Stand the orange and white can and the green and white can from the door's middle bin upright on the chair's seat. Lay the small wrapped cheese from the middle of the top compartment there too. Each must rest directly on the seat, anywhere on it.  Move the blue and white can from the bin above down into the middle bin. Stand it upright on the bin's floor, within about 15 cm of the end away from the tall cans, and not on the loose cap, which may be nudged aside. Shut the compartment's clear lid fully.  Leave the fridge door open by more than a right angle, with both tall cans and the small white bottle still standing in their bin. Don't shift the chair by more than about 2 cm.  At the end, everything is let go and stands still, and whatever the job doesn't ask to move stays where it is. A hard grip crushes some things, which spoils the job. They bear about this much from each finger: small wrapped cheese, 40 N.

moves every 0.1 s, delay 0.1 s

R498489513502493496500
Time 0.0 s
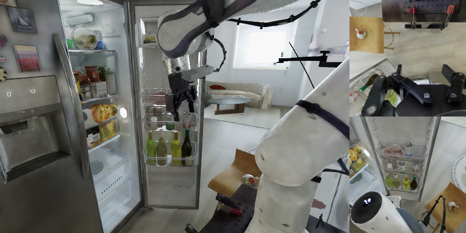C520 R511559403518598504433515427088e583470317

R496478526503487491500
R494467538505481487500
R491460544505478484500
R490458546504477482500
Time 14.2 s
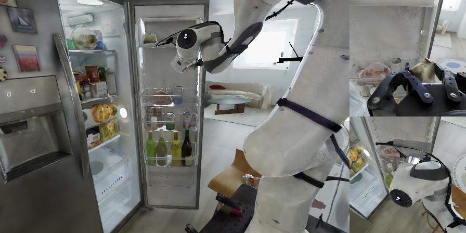C520 R524516494514529595599499486058e568467337

R517525502504507502490
R517527503504507502490
R519533504504508502490
R515526506503506502490
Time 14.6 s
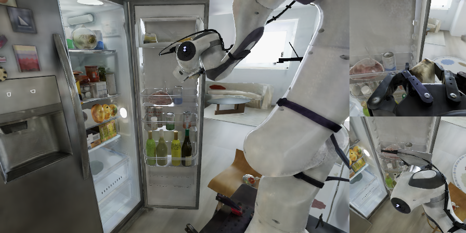C520 R529526492521529594598498479058e568467337

R515527507503506502490
R516529508503506503490
R518534508504507503490
R514527509504506502490
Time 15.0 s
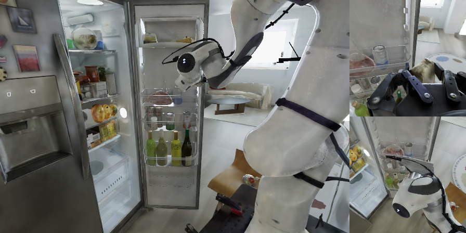C520 R535536490527529592596498472058e567467339

R513528509504506502490
R514530509503506502490
R516534508503507502490
R512527509504506502490
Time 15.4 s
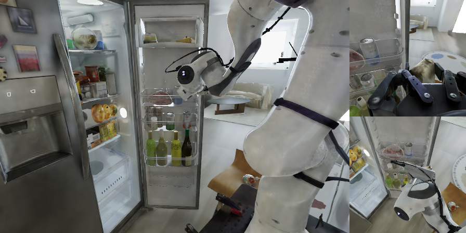C520 R540547488533530589594498465058e566468342

R513529510504506502490
R513531510504506502490
R516535510504506502490
R512528511504505502490
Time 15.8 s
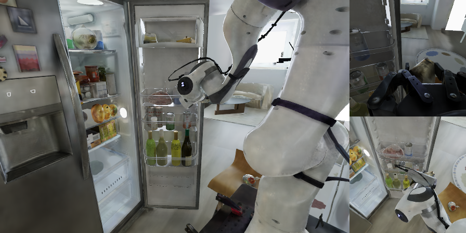C520 R546558487540530587591498459058e564468347

R512530511504505502490
R513532511504506502490
R516536511504506502490
R512529512504505502490
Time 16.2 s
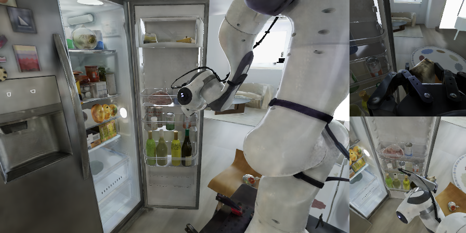C520 R551568485546530584588498453058e561470352

R513531512504505502490
R514533512504505502490
R516538512504506502490
R513531513504505502490
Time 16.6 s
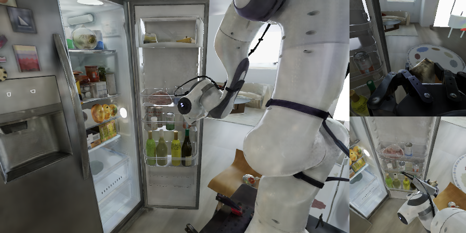C520 R556578484551530580585498447058e559472359

R513533513504505502490
R514535514505506502490
R517539514505507502490
R513532516504505502490
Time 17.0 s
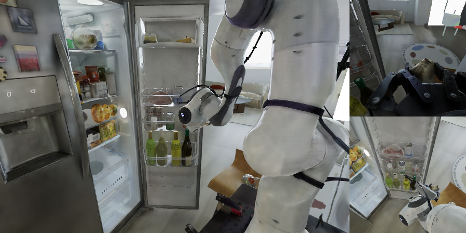C520 R561589481556530577581497442058e556475365

R513535517504506502490
R514536518504506502490
R517541517504508502490
R513534517504506502490
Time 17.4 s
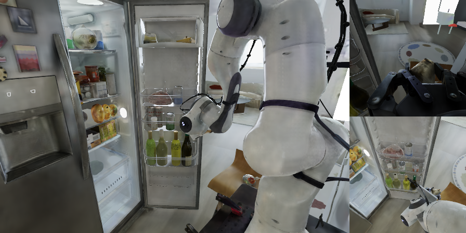C520 R566599480561530573578497437058e553479372

R514537517504507502490
R515539517504507502490
R517544515504508502490
R514536516504507502490
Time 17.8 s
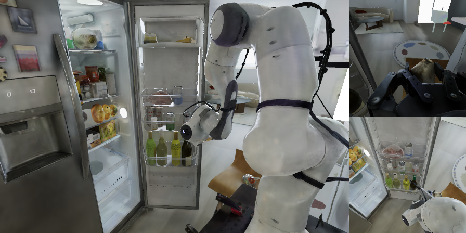C520 R571609479565531569573497432058e551485380

R515539516505507502490
R516540516505508502490
R518545515505508502490
R515538516504507502490
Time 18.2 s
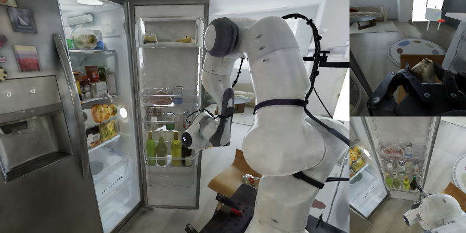C520 R576619478570531564569497427058e549491387

R515540516504507502490
R517542515505507502490
R519546515505508501490
R516539515505507501490
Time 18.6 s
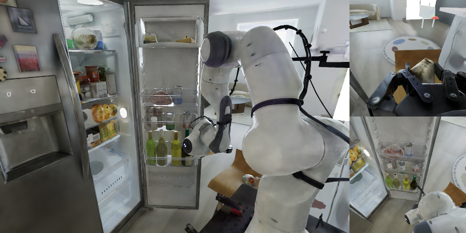C520 R581630477574532559563497423058e547499393

R516541515505507501490
R517543515505507501490
R520547514505508501490
R517540514505506501490
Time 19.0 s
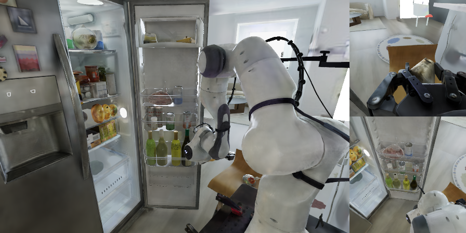C520 R586640476578532554558496419058e546507399

R517542514505506501490
R518544514505507500490
R519548513505508500490
R516541514505506500490
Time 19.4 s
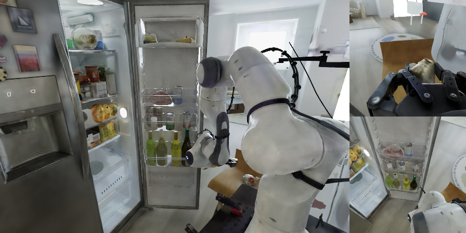C520 R591651474581533548552496415058e547516404

R515545514505505500490
R514547514505505500490
R514552514506505500490
R511544515506504500490
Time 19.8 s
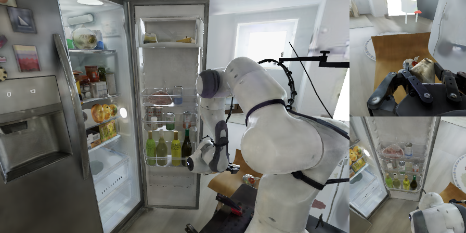C520 R595662473584533543547495412058e547526408

R509547515506503500490
R507549515506502500490
R505552515506501500490
R504546515505501500490
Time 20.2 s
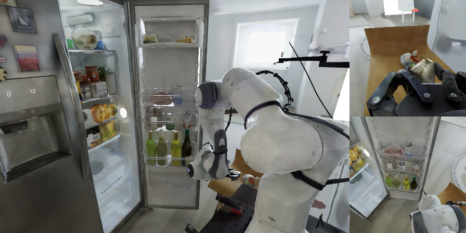C520 R597673473585533541544495411058e547537410

R504543515505501500490
R503539515505500500490
R502535515505500501490
R502531514505500501490
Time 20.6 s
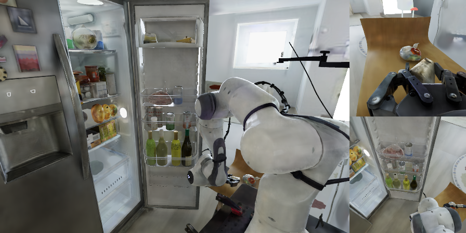C520 R597683473586532540544495410058e547548411

R502527514505500501490
R502524513505500501490
R502522513505500501490
R502521512505500501490
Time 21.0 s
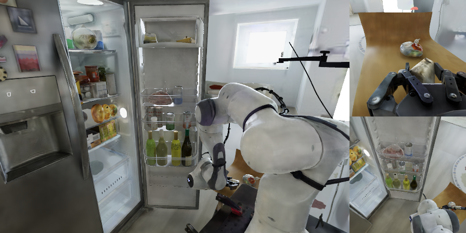C520 R598689474586532540544496410058e548553411

R501520511505500501490
R501520511505500500490
R501517511504500500490
R501514511504500500490
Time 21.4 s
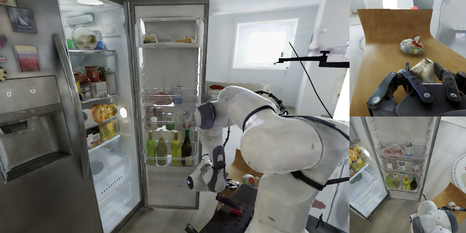C520 R598692474586532540544496410058e548557411

R502511511504500500490
R502509511504499500490
R502508510504499500490
R502507510504499500490
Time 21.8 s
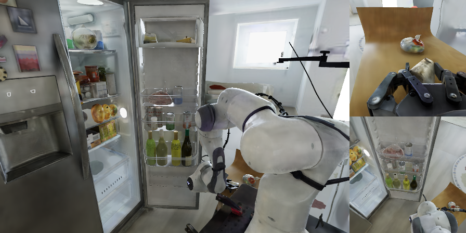C520 R598694475586532540543497410058e548559411

R501504509503499500490
R500501508503499500490
R499499505
R499498503
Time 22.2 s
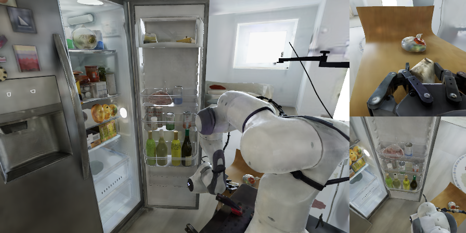C520 R598696476586531541543499410058e548562410

R499498501
R499498500
hold
hold
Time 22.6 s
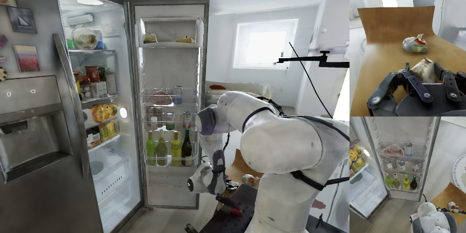C520 R598696477586530541544500410058e548562410

hold
R500499498
R500499498
R500499498
R500499498
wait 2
R499498500
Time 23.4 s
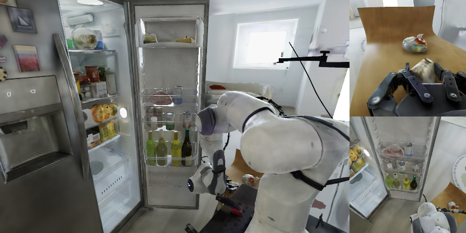C520 R598696477586530542544500410058e548562410

R499498501
R499498501500500500530
R500498500500500500530
R500498500500500501530
R500498500500500501522
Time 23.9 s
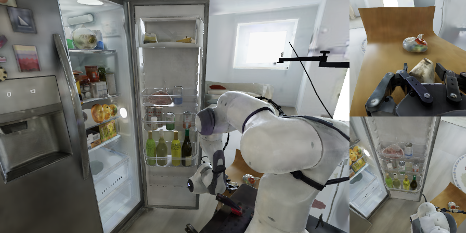C520 R598695477586530542544500410070e548562410

R482485491500500501513
R464472482
R447458486499496500495
R438447491499492500495
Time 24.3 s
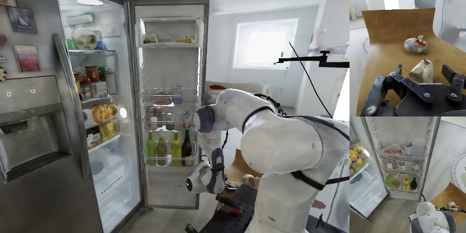C520 R593692476585530544546500411087e545558410

R438442500499489500500
R442440507499487501500
R446441512498485501500
R448442516498483500500
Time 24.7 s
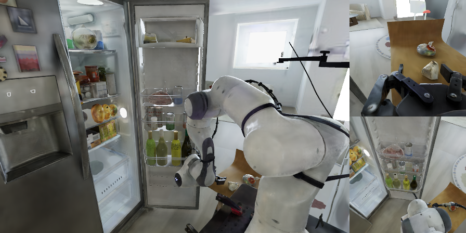C520 R574677478579530554557501418082e536543407

R448444517497482500500
R447446517496482500500
R445447518495481500500
R444448519495481500500
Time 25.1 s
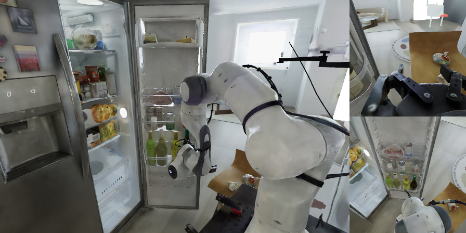C520 R557659485568528568571502429082e531528402

R444448520495481500500
R445448520495481500500
R445448521495481500500
R445448521495481500500
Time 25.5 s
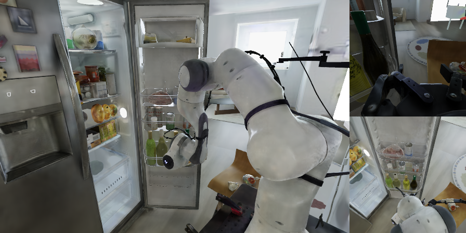C520 R540644492553529580583502444082e530516397

R445447522496480499500
R445447522496480499500
R445448522496480498500
R444448522496481498500
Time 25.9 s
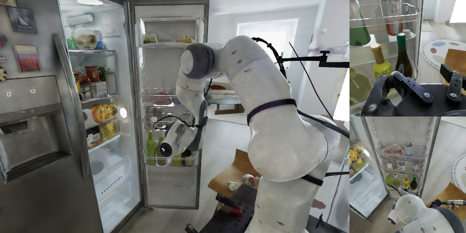C520 R523628498536530588592502461082e531505391

R444448523496481498500
R443447524497480498500
R441447527497480498500
R441447528497480498500
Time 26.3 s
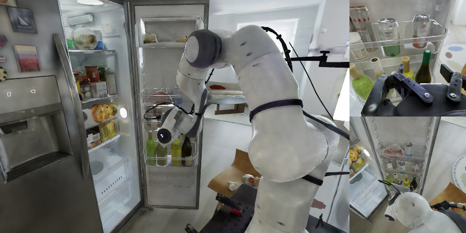C520 R506612504519531593598502479082e534497386

R458464523498486498500
R475480517498491498500
R489495512498495497500
R494503509498497497500
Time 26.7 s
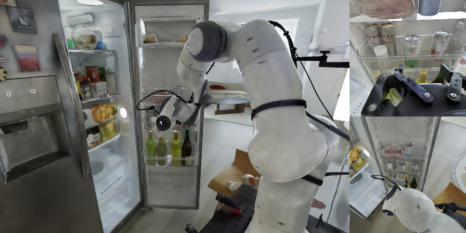C520 R495600508507531595600502492082e536493383

R496503509498498498500
R496503509498498498500
R496503509
R497503509
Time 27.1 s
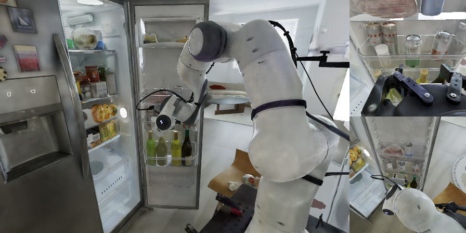C520 R494600509506532595600501494082e536494384

R498504506
R499504504
R499503501
hold
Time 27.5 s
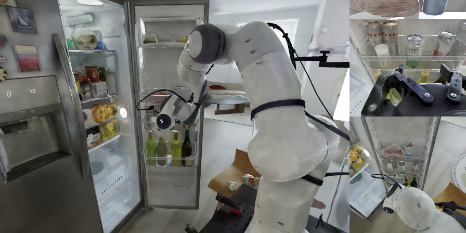C520 R494601511505533594600500494082e536495385

hold
R500498498
R500498498
R500498498
R500498498
R500498498
R500498498
R500498498
R500498498
R501498499
R501498499
R501498499
R501499499
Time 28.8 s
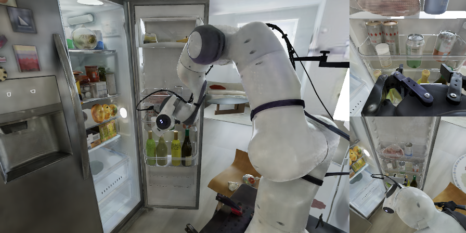C520 R493601511505533594600500495082e535495385

R502499499
R502500498
R502500498
R502501498
R501502513
R500503529
R499505544
R497507541
